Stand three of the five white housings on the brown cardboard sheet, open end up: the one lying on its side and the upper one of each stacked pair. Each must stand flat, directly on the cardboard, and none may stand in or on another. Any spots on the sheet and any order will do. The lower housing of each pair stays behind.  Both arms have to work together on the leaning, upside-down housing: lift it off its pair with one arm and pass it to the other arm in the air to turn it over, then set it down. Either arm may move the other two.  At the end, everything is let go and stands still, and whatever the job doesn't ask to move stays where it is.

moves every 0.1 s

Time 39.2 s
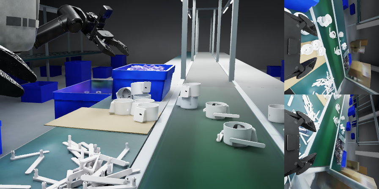C510 R468520346581556517518504402093e377513401 L485521567567557453443500418093e371502557

L502502500500501500500e502500503
L508506500501504501500e508499511
L516513500503508502500e516498522
L522519500506512503500e524496531
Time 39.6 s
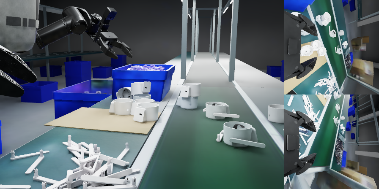C510 R468520346581556517518504402093e377513401 L489524567562560450436502423093e375501563

L525526501508515505500e531492538
L527532504510518508500e538487543
L525536510512519510500e544482545
L521537519515519511500e545476543
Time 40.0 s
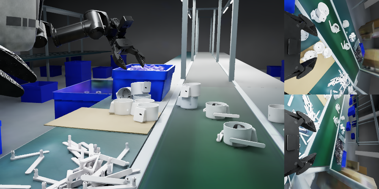C510 R468520346581556517518504402093e377513401 L499537570542574448419505442093e390495579

L515537530518518513500e546470540
L510533542520516514500e545465536
L505526552521514514500e543462531
L501517559521512513500e538462525
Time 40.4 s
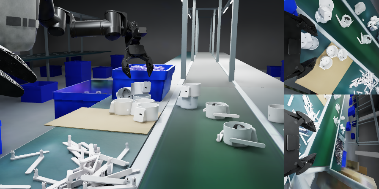C510 R468520346581556517518504402093e377513401 L502549588517592465407502462093e407481593

L498507562520510512500e533464519
L496500558518507511500e526468514
L496496546514504508500e519475509
L497496529508502505500e511484505
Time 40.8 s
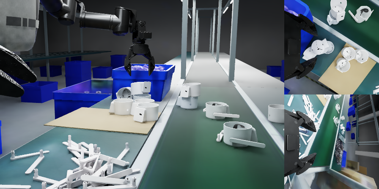C510 R468520346581556517518504402093e377513401 L502549607503599484404498471093e417470598

L498498512503501502500e504494502
L500500503
hold
hold
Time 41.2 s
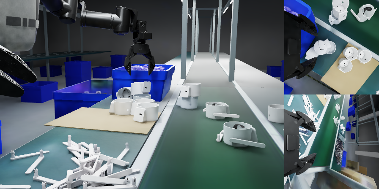C510 R468520346581556517518504402093e377513401 L501549610501599487404497471093e418469599

hold
hold
L499504500
L499508499501499499500
L498513498
